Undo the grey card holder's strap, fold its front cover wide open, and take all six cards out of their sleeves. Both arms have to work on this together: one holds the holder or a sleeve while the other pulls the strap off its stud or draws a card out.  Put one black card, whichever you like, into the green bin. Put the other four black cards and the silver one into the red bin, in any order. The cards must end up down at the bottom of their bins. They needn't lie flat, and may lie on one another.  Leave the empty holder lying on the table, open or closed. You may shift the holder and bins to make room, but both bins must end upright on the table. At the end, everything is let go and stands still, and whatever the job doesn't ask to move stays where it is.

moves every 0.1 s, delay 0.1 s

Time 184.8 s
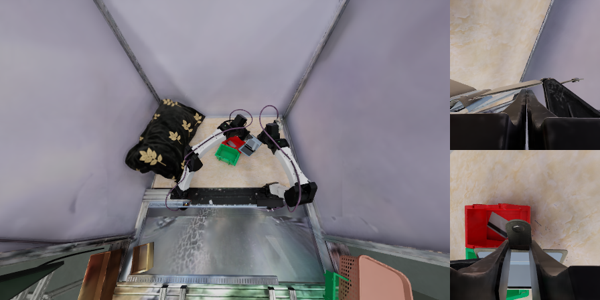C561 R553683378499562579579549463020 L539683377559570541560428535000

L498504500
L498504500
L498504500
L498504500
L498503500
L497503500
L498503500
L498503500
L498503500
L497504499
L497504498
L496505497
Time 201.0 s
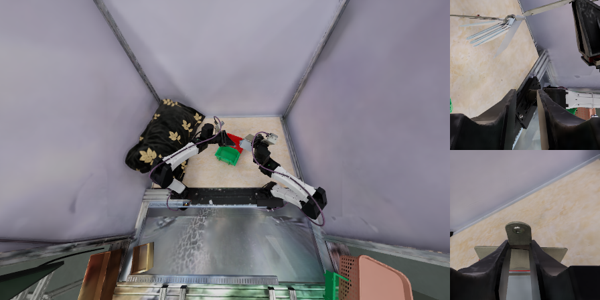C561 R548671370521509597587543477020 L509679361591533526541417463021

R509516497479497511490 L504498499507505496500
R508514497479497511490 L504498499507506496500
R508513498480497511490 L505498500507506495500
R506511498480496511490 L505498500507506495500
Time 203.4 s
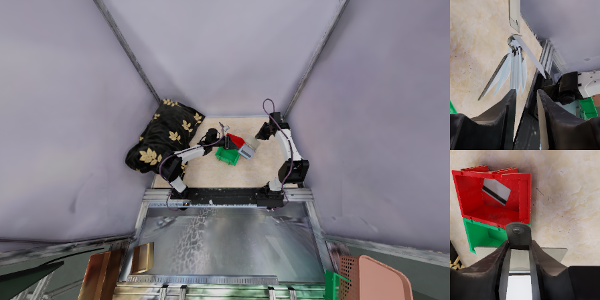C561 R551690383475582551579548461020 L516691360596522515527421445021

R501493499501498499490 L507495496505502497500
R501493500 L505495498505501497500
R501496500 L504495498504501497500
L504496498504501498500
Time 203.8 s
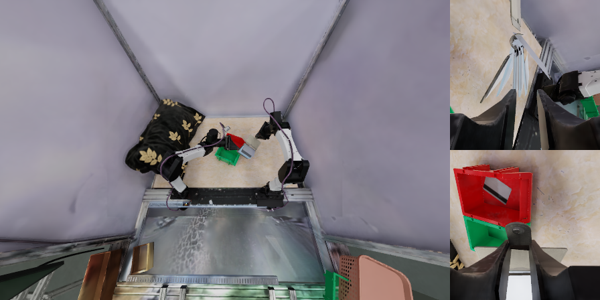C561 R551689383474582551580548463020 L516691360597521515526422444021

L504495498504501498500
L504496498503501498500
L503497498
L501498500
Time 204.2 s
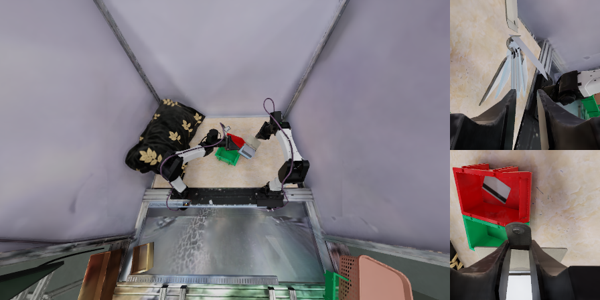C561 R551689383474582551580548463020 L517689359597519514524423441021

hold
hold
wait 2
L498502497494496503500
L496504493488492506500
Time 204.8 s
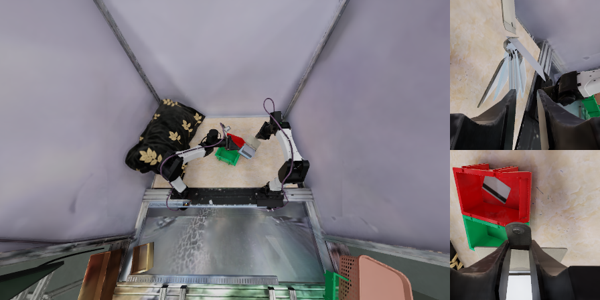C561 R551689383474582551580548463020 L518689359597519515524423441021

L494505489482489508500
L491503485478487509500
L490499485477486509500
L490499486477486509500
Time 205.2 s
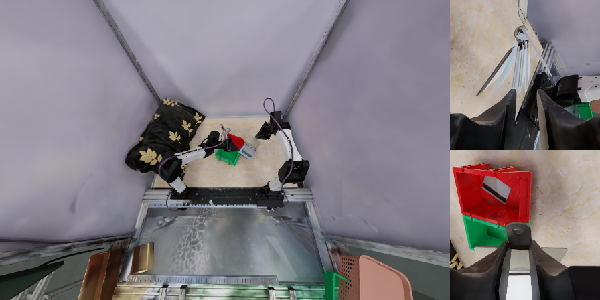C561 R551689383474582551580548463020 L517692356594528521535418455021

L497505486480488508500
L502509487484491506500
L505507490489493504500
L505504493492495502500
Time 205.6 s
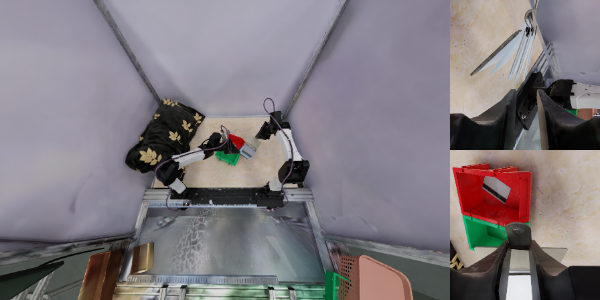C561 R551689383474582551580548463020 L518694353590537524543415470021

L505505496494496501500
L505506496495497501500
L506507496496498501500
L506506497496499501500
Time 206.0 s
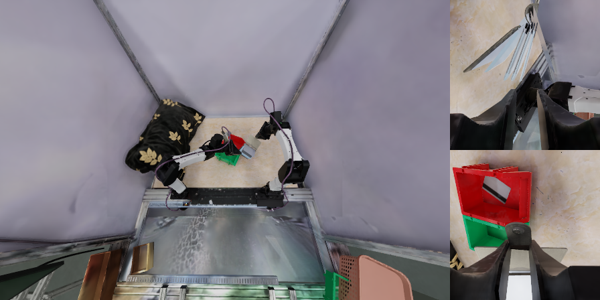C561 R551689383474582551580548463020 L520695351589538525544415473021

L506503501497499500500
L506499504
L505496504
L505492504
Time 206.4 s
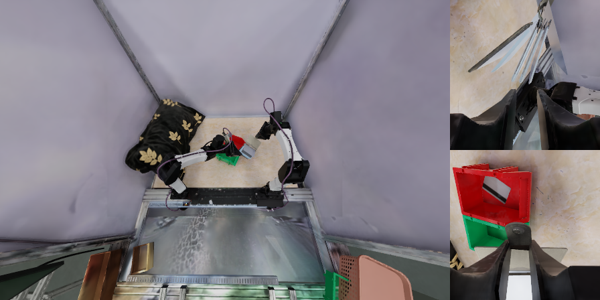C561 R551689383474582551580548463020 L520698351588541524546415475021

L504489503
L504488503
L504488503
L504488503
L504489503
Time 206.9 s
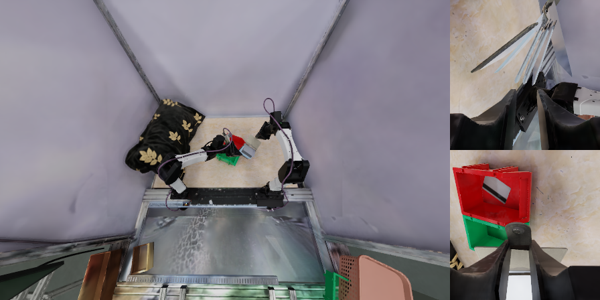C561 R551689383474582551580548463020 L521698351588541524546415476021

L503491502
L502495501
L501498500
hold
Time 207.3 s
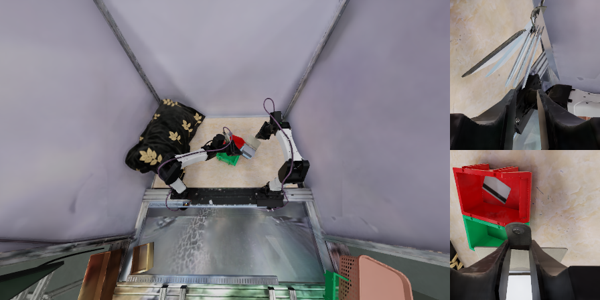C561 R551689383474582551580548463020 L521696352589539524545414476021

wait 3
L501499500
L502498501
L502497502
L502498502
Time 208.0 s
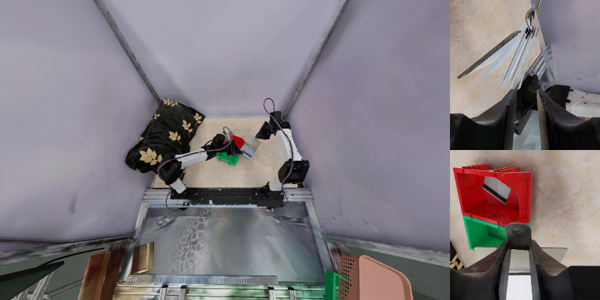C561 R551689383474582551580548463020 L522694352589538525544414475021

L502501503
L502503503
R500501498 L502503503
R499501498 L502503503
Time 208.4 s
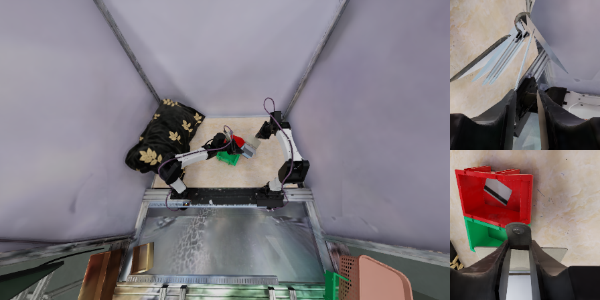C561 R551689384475581552580548464020 L523693353590537525543413474021

R499501497 L501503503
R499502497 L502502503
R499502497 L500502502
R498502497 L500502501
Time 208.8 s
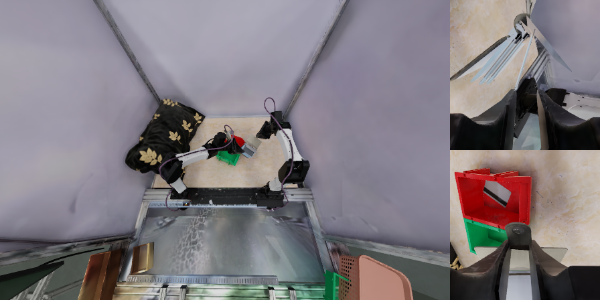C561 R552688384476581553580548463020 L524693354589538524544414475021

R498501497 L499502501
R498502497 L499502501
R498501497 L499502501
R498502497 L499502501
R498501497 L500502501
R498501497 L500502501
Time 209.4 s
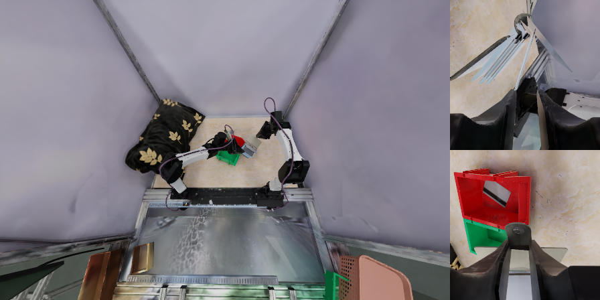C561 R552689384476582552580548463020 L524693354589539524544414475021

R498501498
R498501498
R498501498
R498501499 L500499502
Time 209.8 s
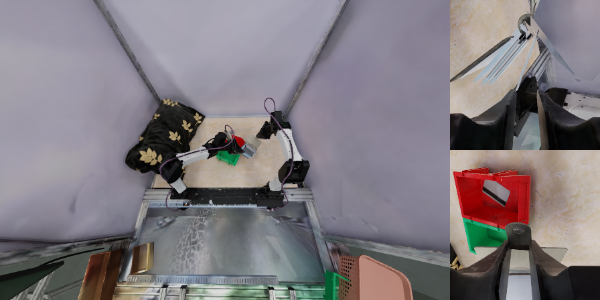C561 R552689383476582552580547462020 L524694354589540524545414476021

R498501499
R498501499
R498501499
hold
L500498500
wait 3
L501498502505502498500
L502498504509505496500
L504497506512507495500
L506496506513508494500
L506496509513506494500
R497500499 L506494510513505494500
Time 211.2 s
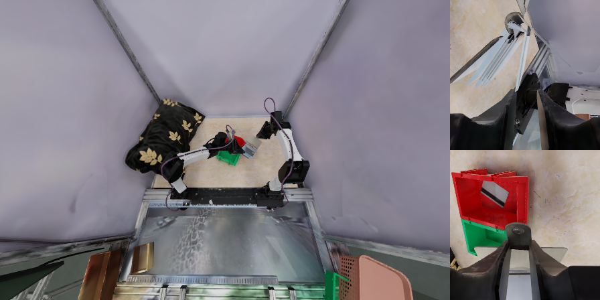C561 R553689384477582553580546463020 L525693353592535519540415466021

R497500498 L505494510511503495500
R496500497 L504494510509501496500
R496501496499499503490 L503495510507500497500
R506500504502501498490 L499499506504500499500
